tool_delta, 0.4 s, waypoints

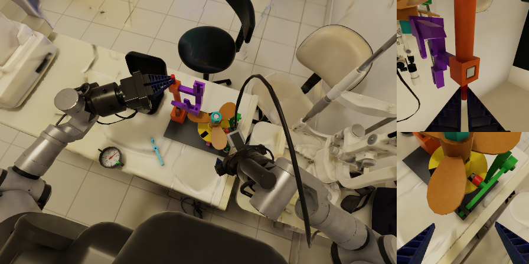R 116 682 163, -22 83 51, 90 -2 43, 103. L -81 518 348, 95 0 32, -32 2 95, 11. Camera 786, 0 94 33, 100 0 0

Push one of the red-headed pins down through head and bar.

R500500500500500500501 L508500500500500500489
